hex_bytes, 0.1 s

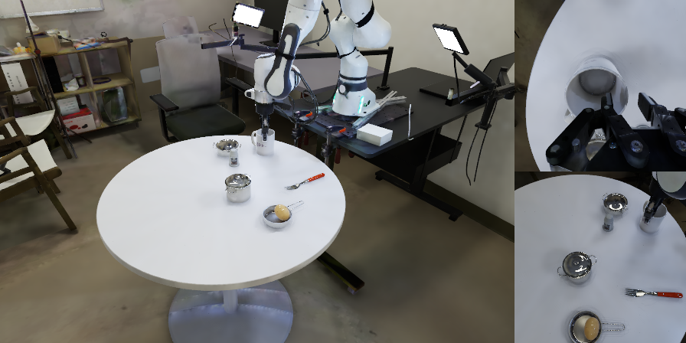R 29 705 1380, 0 100 -1, 5 -1 -100, 41. Camera 799, 0 54 84, 100 0 0

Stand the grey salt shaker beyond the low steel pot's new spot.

7A08287758088007FD8A2
